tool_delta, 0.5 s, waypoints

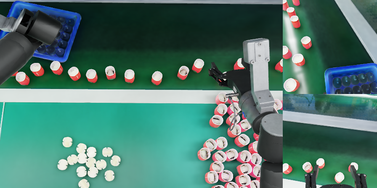R 229 710 318, -11 57 81, 99 -1 14, 70. L -359 799 418, -52 81 26, 32 -10 94, 23. Camera 851, 1 95 32, 100 -1 0

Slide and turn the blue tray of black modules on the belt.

L500501505502499497499
